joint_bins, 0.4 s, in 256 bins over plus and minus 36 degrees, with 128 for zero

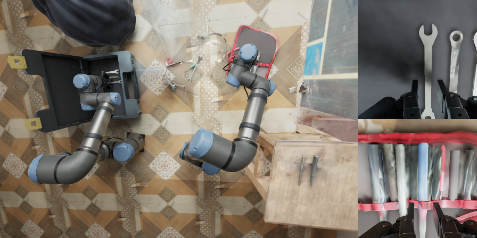R joints 72 -61 97 -129 -101 -192, 628 -402 55, -2 -20 -98, 12 97 -20, 25. L joints 97 -79 126 -137 -89 -95, 423 469 33, -1 0 -100, 98 19 -1, 26. Camera 470 -143 1175, -21 9 -97, 10 -99 -12

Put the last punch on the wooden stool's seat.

128 128 128 128 128 128 73 128 126 127 131 128 128 74
